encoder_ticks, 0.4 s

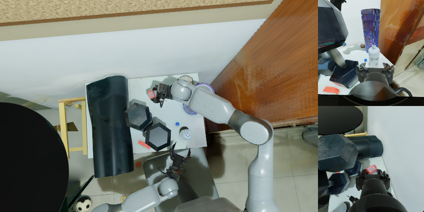R joints 44 74 -98 62 89 -33 -30, 673 32 226, 25 41 -88, 91 -41 7, 54. L joints 29 -45 57 -125 -56 21 -46, 343 -56 115, 64 -54 -55, -65 -76 0, 89. Camera 404 78 1421, 16 -5 -99, -30 -95 0
2545,2895,933,2756,3060,1672,1711,54,2378,1535,2697,626,1412,2282,1521,89

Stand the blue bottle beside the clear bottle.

2739,2856,866,2958,3027,1679,1637,12,2378,1535,2697,626,1412,2282,1521,89
